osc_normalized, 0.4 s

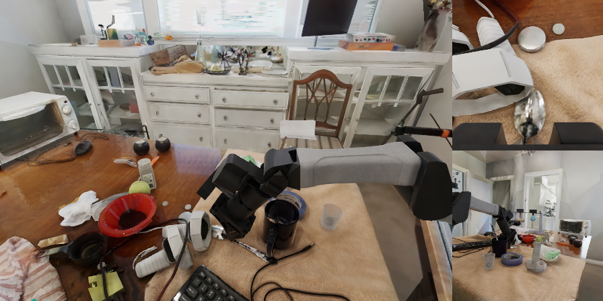R 560 216 12, 52 7 -85, 12 -99 -1, 13. Camera 380 542 489, 45 -73 -51, -85 -52 0

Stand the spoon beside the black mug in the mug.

[0.105, -0.062, 0.053, -0.012, -0.123, -0.170, 1.00]
